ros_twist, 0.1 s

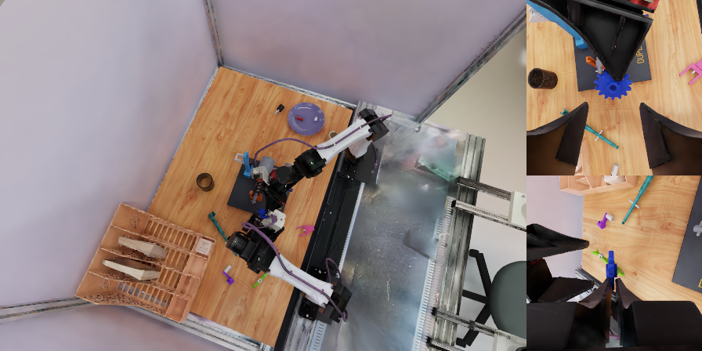R 275 85 218, 49 68 -55, 13 -68 -72, 6. L 279 137 230, 6 -82 -57, -96 11 -26, 63. Camera 214 303 1349, 10 -28 -95, -94 -34 0

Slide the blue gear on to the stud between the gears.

right_twist: {linear: {x: 0.000, y: 0.000, z: 0.000}, angular: {x: 0.00, y: 0.00, z: 0.00}}
right_gripper: {position: 0.000}
left_twist: {linear: {x: -0.001, y: 0.004, z: -0.002}, angular: {x: -0.03, y: 0.01, z: -0.01}}
left_gripper: {position: 0.062}
